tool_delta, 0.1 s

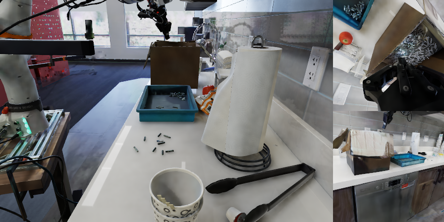R 4 72 1253, 31 92 24, -57 -2 82, 5. Camera 380, 0 39 92, 100 0 0

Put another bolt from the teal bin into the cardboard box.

R473535500499498509495
